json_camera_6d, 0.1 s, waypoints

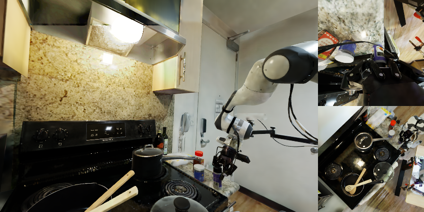R 322 381 692, -55 80 -23, 36 -2 -93, 44. Camera 373, 5 -100 1
{"arm": {"position": [0.322, 0.381, 0.692], "rotation": [0.753, 0.596, 0.278, 0.358, -0.018, -0.934], "gripper": 0.044}}

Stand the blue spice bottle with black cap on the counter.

{"arm": {"position": [0.319, 0.398, 0.702], "rotation": [0.734, 0.613, 0.291, 0.362, 0.009, -0.932], "gripper": 0.004}}
